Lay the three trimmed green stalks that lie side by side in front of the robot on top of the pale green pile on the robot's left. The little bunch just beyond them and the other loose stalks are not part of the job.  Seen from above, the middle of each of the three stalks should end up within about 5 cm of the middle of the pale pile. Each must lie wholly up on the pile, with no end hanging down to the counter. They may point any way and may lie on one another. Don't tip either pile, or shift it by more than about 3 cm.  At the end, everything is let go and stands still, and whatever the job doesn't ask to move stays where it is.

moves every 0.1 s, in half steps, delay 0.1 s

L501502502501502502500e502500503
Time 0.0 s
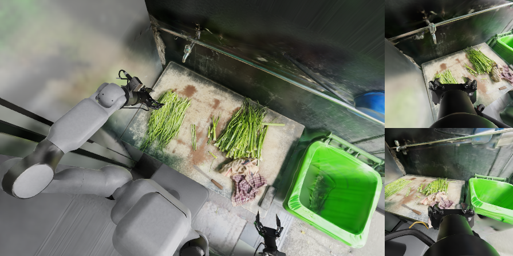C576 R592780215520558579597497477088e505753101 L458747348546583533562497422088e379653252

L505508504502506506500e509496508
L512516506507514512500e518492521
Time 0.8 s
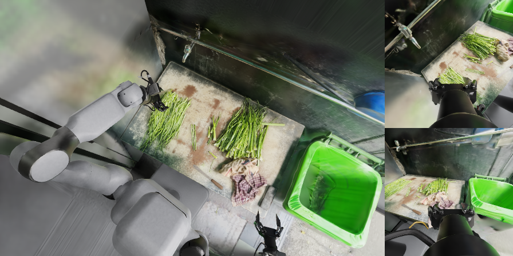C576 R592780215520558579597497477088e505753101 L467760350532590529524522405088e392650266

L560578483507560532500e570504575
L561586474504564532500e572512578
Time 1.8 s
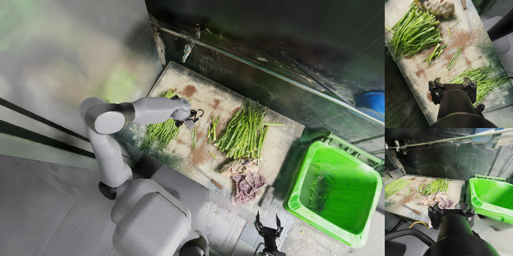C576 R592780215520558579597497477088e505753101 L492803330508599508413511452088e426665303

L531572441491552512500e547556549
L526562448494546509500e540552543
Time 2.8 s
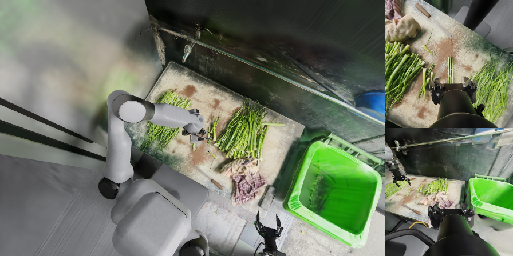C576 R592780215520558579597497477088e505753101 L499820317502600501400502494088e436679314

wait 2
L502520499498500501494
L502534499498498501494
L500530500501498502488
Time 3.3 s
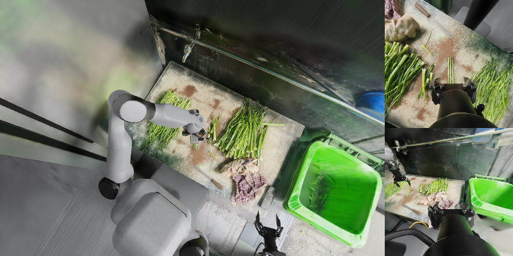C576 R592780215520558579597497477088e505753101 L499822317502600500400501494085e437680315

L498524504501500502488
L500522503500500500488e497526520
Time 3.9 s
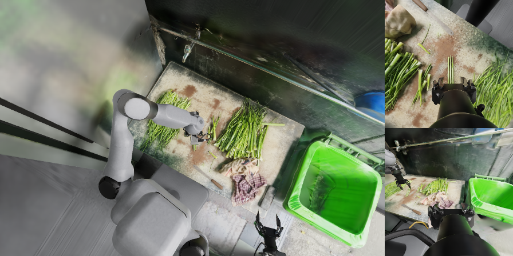C576 R592780215520558579597497477088e505753101 L499829317501600500400501493060e438686319

L501510502500500500488
L501510502500500500488e496516511
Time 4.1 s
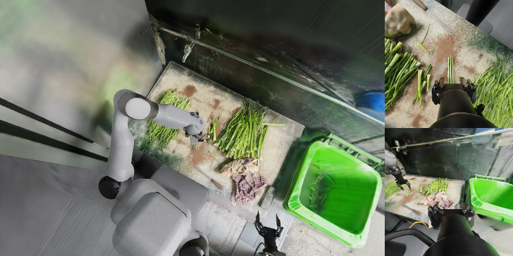C576 R592780215520558579597497477088e505753101 L499830317501600500400501493052e438687319

L500512503500500500491e494518512
L502506499500498500488
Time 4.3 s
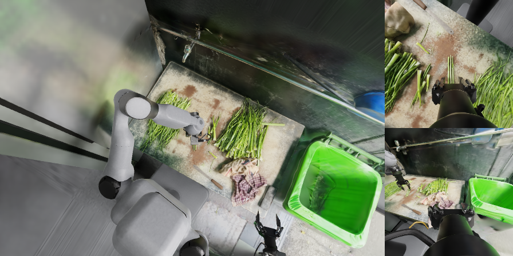C576 R592780215520558579597497477088e505753101 L499831317501600500400501494045e438688320

L501502502500500500488
L503500500500500500488
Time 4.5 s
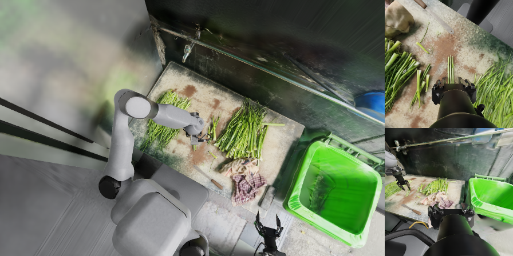C576 R592780215520558579597497477088e505753101 L499831317501600500400501493040e438689320

L501500502500500500488
L500502500500500500488e492508506
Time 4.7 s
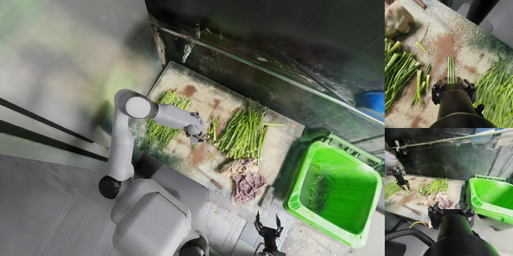C576 R592780215520558579597497477088e505753101 L499831317501600500400501493030e438689321

L500502500500500500488e492510509
L500502500500498500488
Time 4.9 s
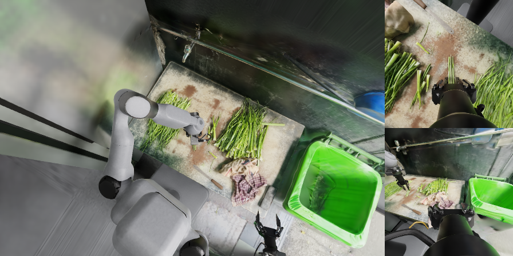C576 R592780215520558579597497477088e505753101 L499831317501600500400501494024e437689321

L501500502502500499488
L501500502500500500490
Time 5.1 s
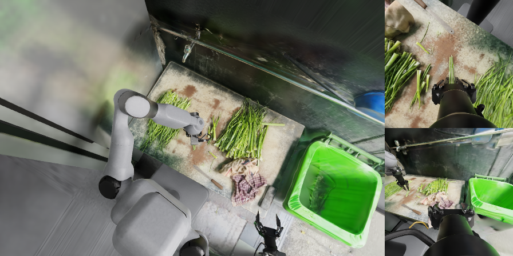C576 R592780215520558579597497477088e505753101 L499831317501600500400501493019e437690321

L500500500500500500494
L500500500500500500494
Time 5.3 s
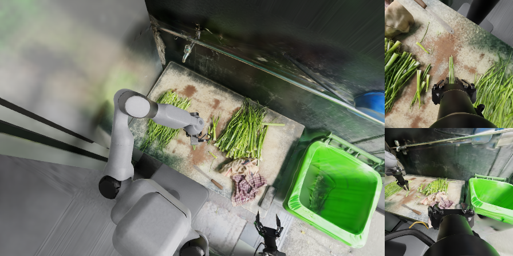C576 R592780215520558579597497477088e505753101 L499831317501600500400501493018e437690321

L500500500500500500494
L500500500500500500504
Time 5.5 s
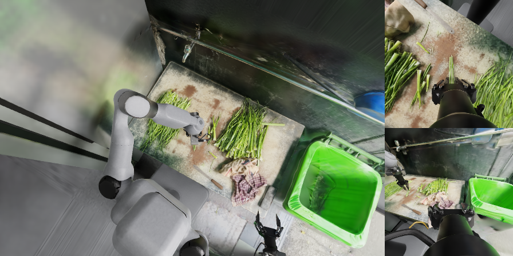C576 R592780215520558579597497477088e505753101 L499831317501600500400501493018e437690321

hold
L500484500
L500468500
L492440509501504502500
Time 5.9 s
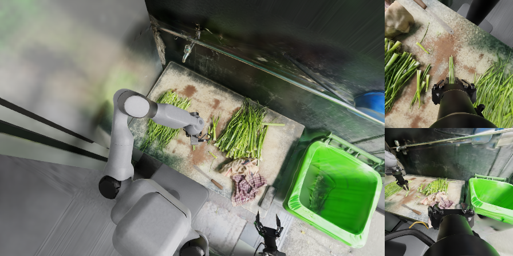C576 R592780215520558579597497477088e505753101 L499829317501600500400501493018e436688321

L478422517504508505500
L462438529506512505500
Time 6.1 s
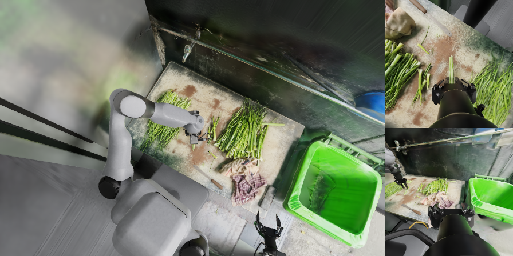C576 R592780215520558579597497477088e505753101 L496821318498600501400498496018e432684319

L448464537508514507500
L438482537504512509500
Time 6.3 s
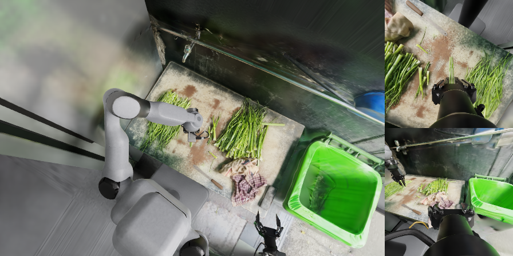C576 R592780215520558579597497477088e505753101 L493818321497600503400497500018e429681318

L441488537504512509500
L437494540506512508500
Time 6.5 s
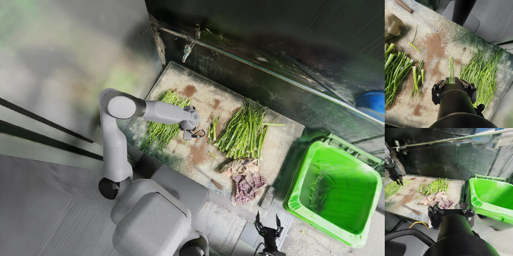C576 R592780215520558579597497477088e505753101 L486816326493600505400493506018e425680317

L436498538504512509500
L435498537504510509500
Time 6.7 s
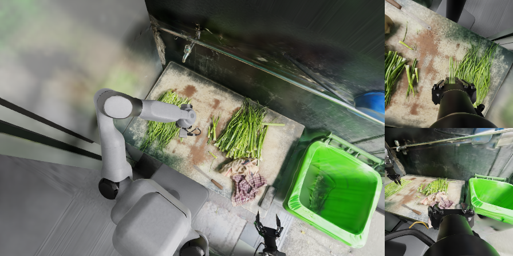C576 R592780215520558579597497477088e505753101 L481816329491599507401491509018e423679316

L436498538504512509500
L437498535504512509500
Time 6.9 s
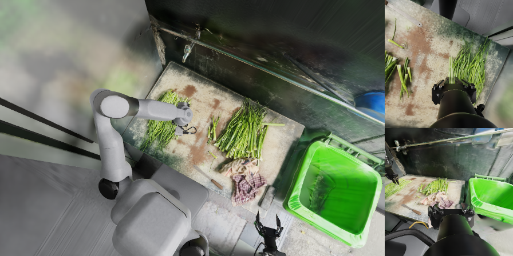C576 R592780215520558579597497477088e505753101 L475816332489599509402487514018e420678316

L436502538506512508500
L438504537504512509500
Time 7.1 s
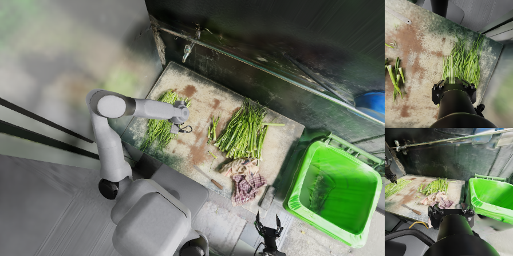C576 R592780215520558579597497477088e505753101 L469816336486598512403484518018e417678316

L443506531503510508500
L463504521504506505500
